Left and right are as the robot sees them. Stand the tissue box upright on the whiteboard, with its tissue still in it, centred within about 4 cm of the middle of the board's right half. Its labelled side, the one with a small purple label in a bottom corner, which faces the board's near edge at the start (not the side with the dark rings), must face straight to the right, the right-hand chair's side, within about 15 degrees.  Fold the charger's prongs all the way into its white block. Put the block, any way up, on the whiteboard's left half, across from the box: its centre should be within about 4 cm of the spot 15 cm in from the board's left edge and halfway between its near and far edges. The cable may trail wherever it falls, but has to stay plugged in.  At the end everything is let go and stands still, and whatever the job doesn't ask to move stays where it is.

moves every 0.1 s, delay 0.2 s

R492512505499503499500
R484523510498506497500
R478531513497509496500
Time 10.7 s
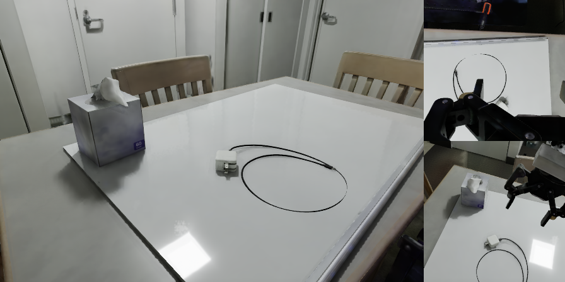C528 R551481354502593462423477440088e632409295

R473538515496511495500
R470540516496511495500
R469537515496511496500
R468535516497511496500
R468534516497511496500
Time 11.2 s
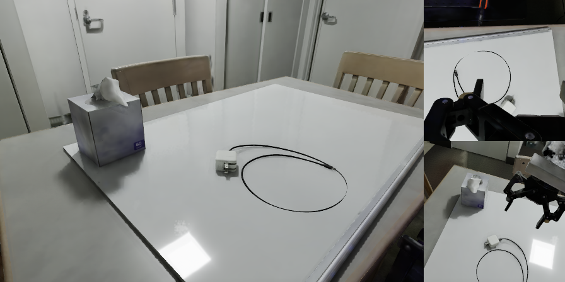C528 R545495359503591459417480448088e624409302

R469532516497510496500
R468533516497510496500
R467534517497510496500
R468533516497510497500
R468535516497510497500
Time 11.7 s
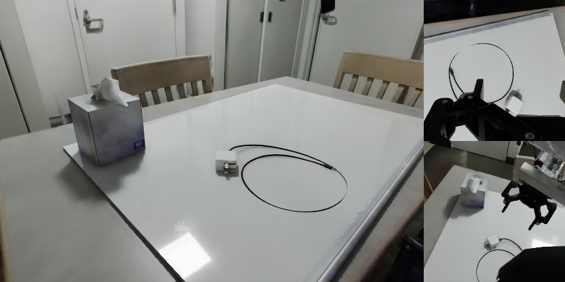C528 R536508364503590456411482458088e614411312

R468536516497511496500
R469535516497510496500
R469536516497510496500
R468537516497511496500
R469536515497511497500
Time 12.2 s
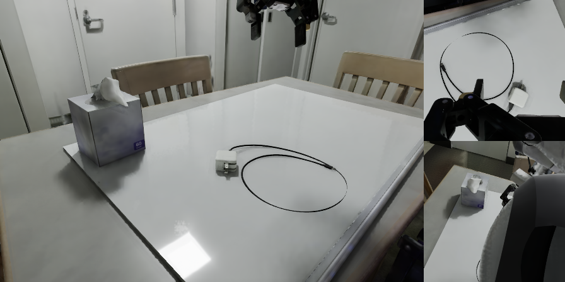C528 R528522370503588453406486468088e604416322

R469538515496511496500
R469539515496511496500
R470537515497511496500
R470539516497511496500
R471540515497512496500
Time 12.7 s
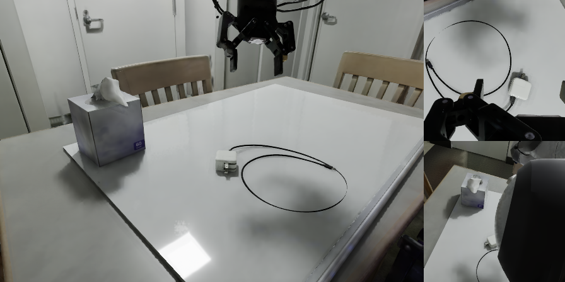C528 R521537374501586449403489479088e595423331

R472539514496512496500
R474537513496512496500
R477534512497511496500
R480528511497510496500
R484518509498508497500
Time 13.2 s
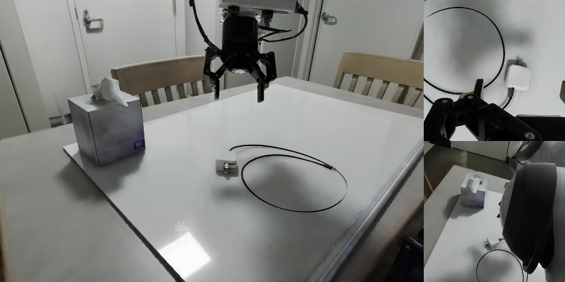C528 R514552378500584446401494491088e587432339

R486514508498508498500
R489511507498508498500
R490511506498508498500
R492510506498507498500
R492510506499507498500
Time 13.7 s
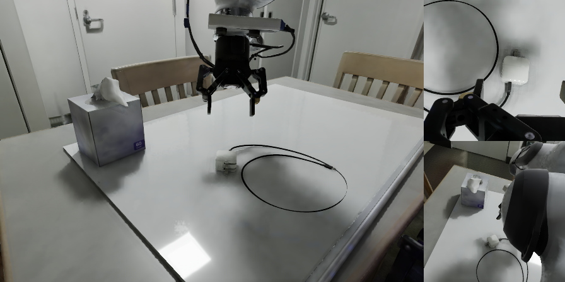C528 R511558379499583444400497498088e583438343

R492510506499507498500
R492509505499507498500
R493509505499506498500
R494506505499505499500
R494503504499504499500
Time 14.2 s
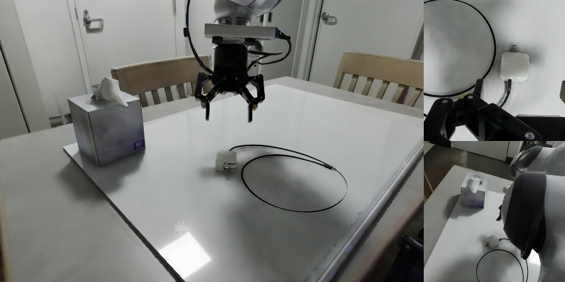C528 R511562380498582443400499503088e582441345

R494501504499504500500
R494499504500504500500
R495499504500503500500
R495499504500503500500
R496499503
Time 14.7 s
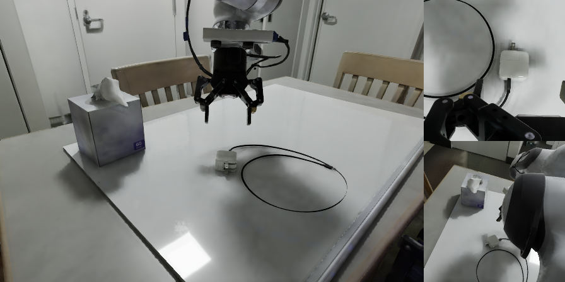C528 R510563380497582443400500504088e581442345

R497500502
hold
hold
hold
hold
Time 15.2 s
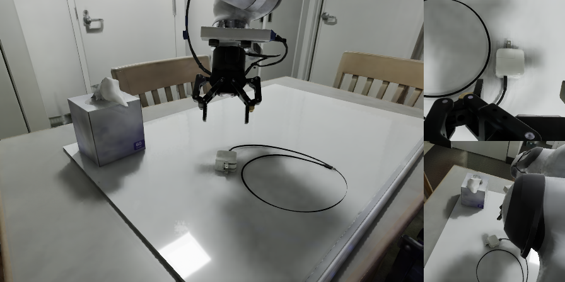C528 R509563381496582443400500506088e581442346

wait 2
R503507492500501500500
R504516485
R505524479
R505530474500501500500
R505531473500501500495
R504531473500500500495
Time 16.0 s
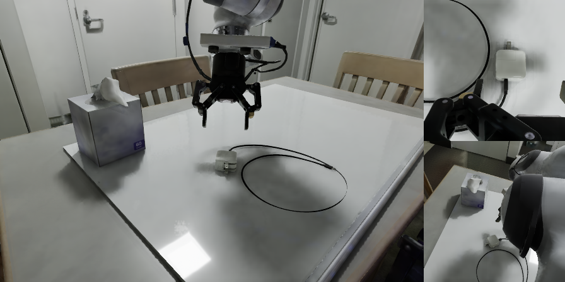C528 R509568378495582442400500508088e580443346

R503525477500499501491
R503520481
R502512486501499502491
R503506490501499502495
R503502493501499502460
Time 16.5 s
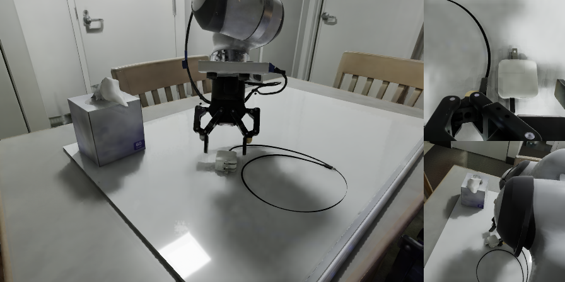C528 R509578371496582442400502509078e577445345

R503500494500498502460
R503499494500498502460
R503499494500498502460
R503499494500498502460
R503499495500498502460
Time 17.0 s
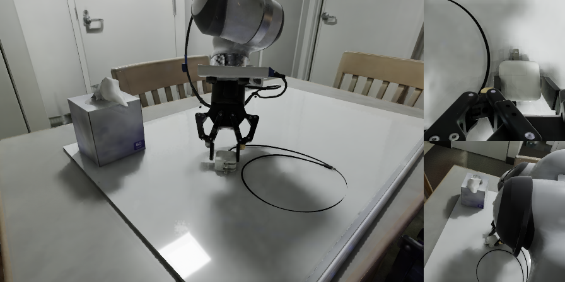C528 R509578371496582442400502509045e577445345

R504499495500499502460
R504499496500499501460
R504499496
R503499496
R503499497
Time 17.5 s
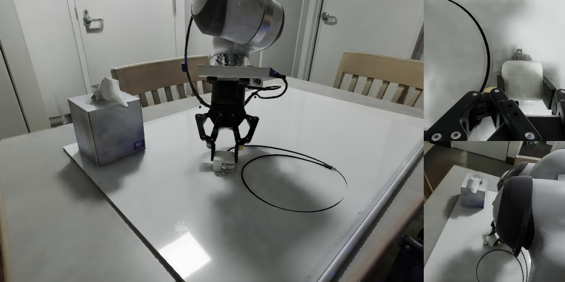C528 R509578370496582443400501508045e577445345

R502499499
R502493500507500498490
R502486500514501495490
R503481498521500492490
R503477494525501488490
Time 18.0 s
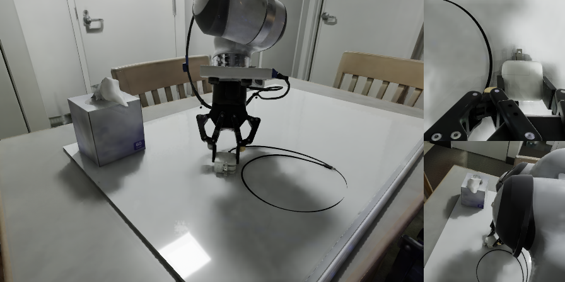C528 R509578369496585447400500508045e578441340

R504476490527501487490
R504477489527501487490
R506481489527502488490
R506485491527502488490
R505488492527503489490
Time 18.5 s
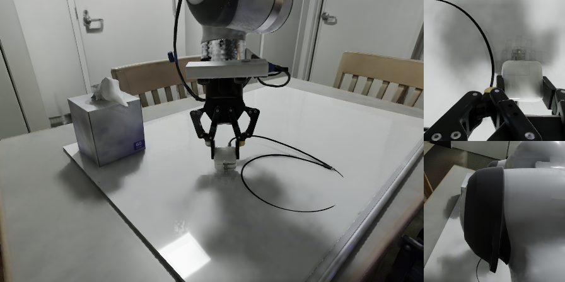C528 R509573365508596472401510508045e577433329

R503490493527503489490
R501492494527503490490
R498492495526503491490
R497493500521502493490
R494493503520502494490
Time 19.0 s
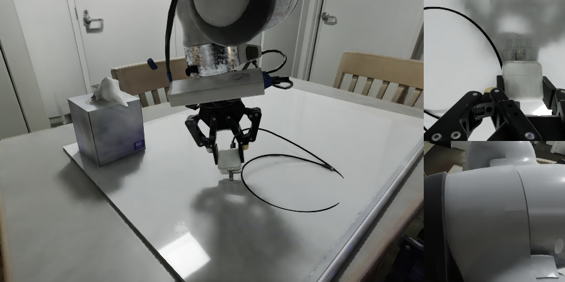C528 R511572358522597504403522514045e576429315

R493493506521502493490
R492494509519503494490
R490496508521503493490
R488496510523502491490
R487495512521502492490
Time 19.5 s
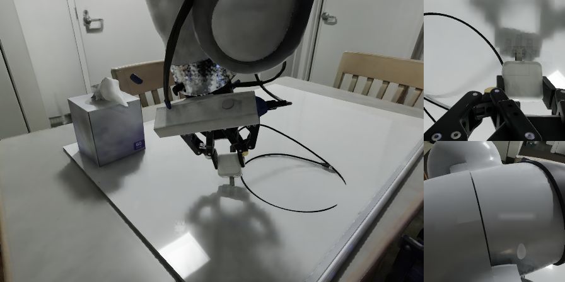C528 R511572356527594520405524518045e573430307

R485494513516502494490
R485493515512502496490
R487491517509502497490
R488491517508502498490
R488491515507502498490
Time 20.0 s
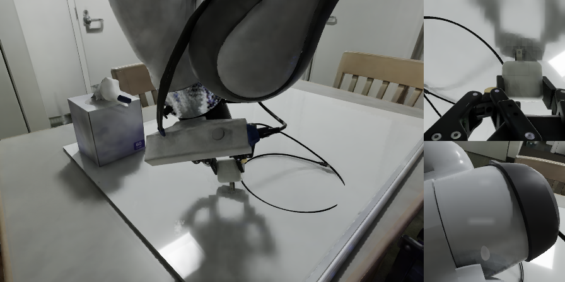C528 R511573355533589531406527521045e570432302

R488492511506501499490
R488494506504500500490
R491496503
R496498501
hold
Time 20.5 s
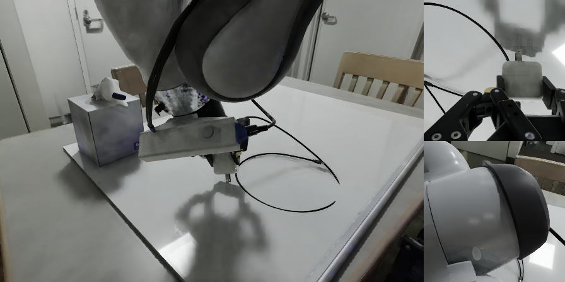C528 R508571359535587536407527524045e568434301

hold
R502500500
R502500499
R502500498
R502500498
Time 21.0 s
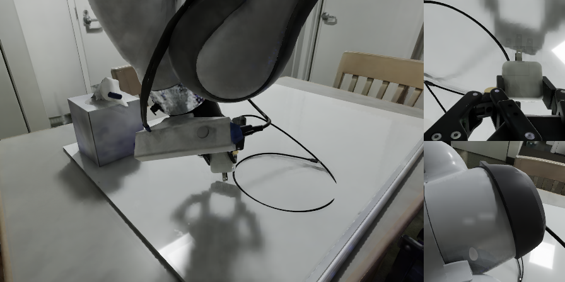C528 R508571359535586536407527524045e568434301

R502500498
R502500498
R502500498
R502500498
hold
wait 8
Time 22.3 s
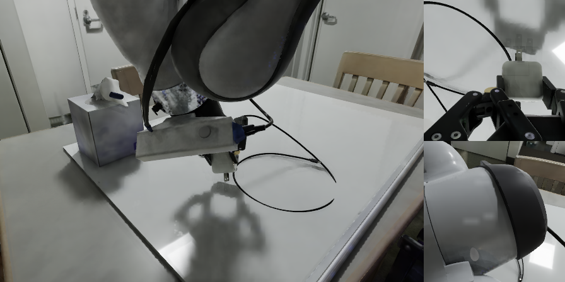C528 R508570359535587536407527524045e568434301

R499501501
hold
R498504503
R496508505
R496509505
R494512505
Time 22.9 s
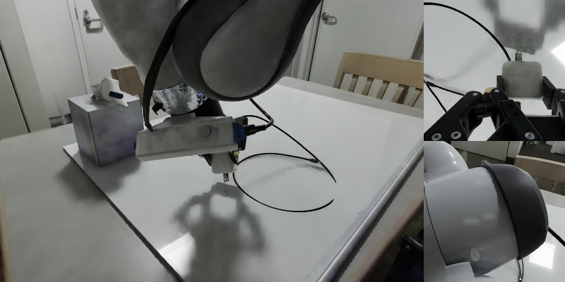C528 R508570359534587536407527524045e568434301

R492514504
R489514504
R486513504
R484511505
R483511505
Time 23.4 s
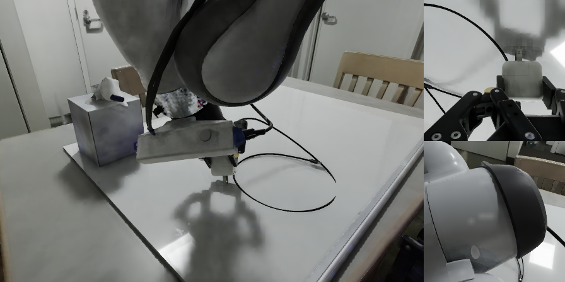C528 R508572359534587536407527524045e567435302

R484512504
R484513504501500500490
R485514503501500501490
R485515503501499501490
R484516503501499502490
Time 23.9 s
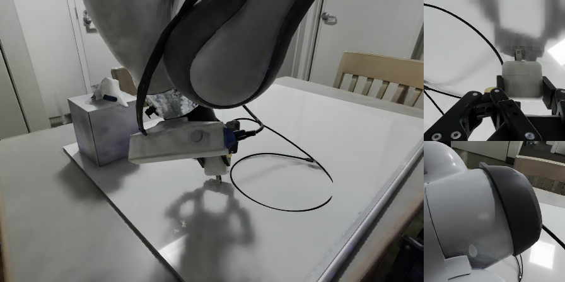C528 R504572360532587537406525523045e566436302

R484517503502498503490
R484518503502498503490
R485518503502498503490
R487516504503498503490
R487514504503498503490
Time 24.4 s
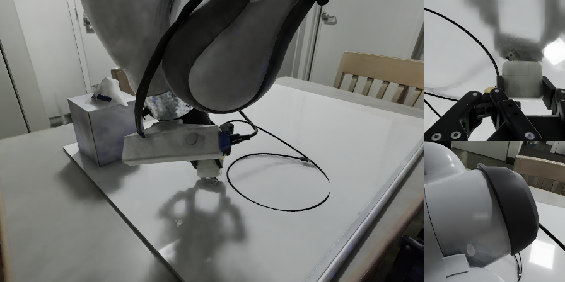C528 R500574360528589537404521521045e565437302

R487515504503498503490
R487516504503499504490
R488517503503499504490
R488518503503499504490
R489518504504499504490
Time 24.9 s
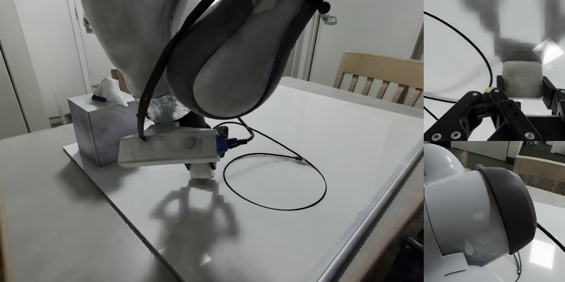C528 R496575360522589539403517517045e565438302

R489519504504499504490
R492519503503500503490
R500500500500500500490
hold
hold
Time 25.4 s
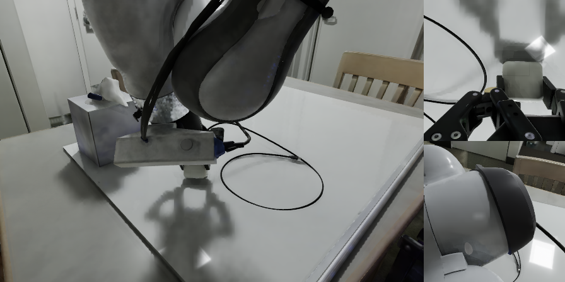C528 R494575361519589541402514516045e565438302

hold
R501497500492500501490
R500494499484500503490
R499492499476501505490
R497491501473501507490
R496492502472501507490
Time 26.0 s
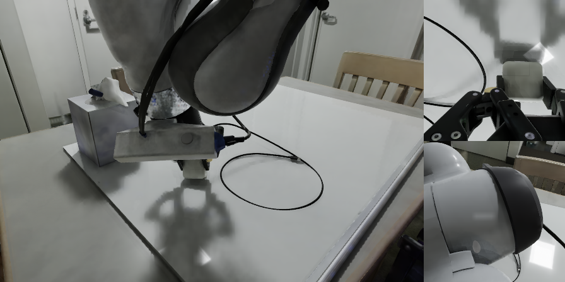C528 R494574360517594531402513514045e567436306

R495496500472500508490
R494501497471500507490
R492505496471500507490
R491508496471500506490
R489510497471500505490
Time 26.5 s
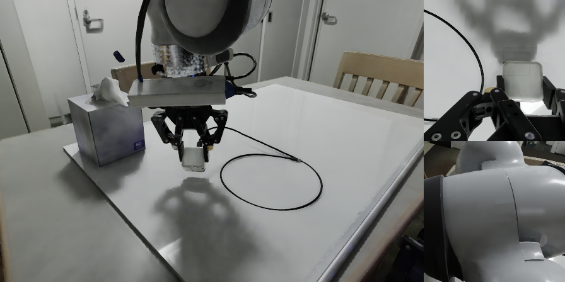C528 R494572361507600497401507512045e573434321

R488515497471500505490
R487518497473500505490
R487519496477500504490
R487520496479500503490
R487519494479500503490
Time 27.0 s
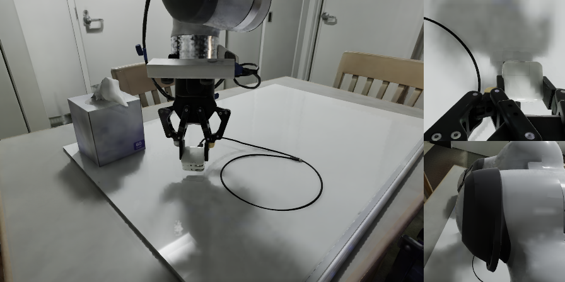C528 R493573362498594466401502510045e575439334

R488518494479500503490
R489516495482500503490
R490513497487500502490
R491511496491501501490
R491508494494501500490
